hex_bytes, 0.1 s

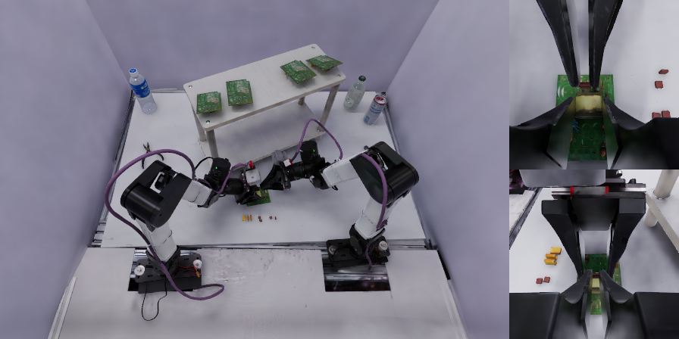R 43 857 439, -96 20 -20, -20 4 98, 7. L 24 906 434, 90 41 15, 18 -2 -98, 27. Camera 941, 1 86 51, 100 -1 0

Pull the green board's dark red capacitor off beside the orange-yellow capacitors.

8027F58078098027FAFA47FD7FC806800800800DE5
